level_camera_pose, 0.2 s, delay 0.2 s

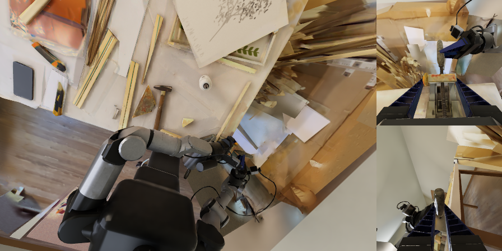R 301 738 -503, 7 -25 97, 11 96 24, 22. L 229 734 -461, 70 63 -33, -43 0 -90, 78. Camera 769, 1 91 -41, 100 -1 0
R575685124507475597511596524022 L557684135570563467457500410078

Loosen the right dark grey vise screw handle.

R575685125499487599505599513037 L557684135570563467457500410050
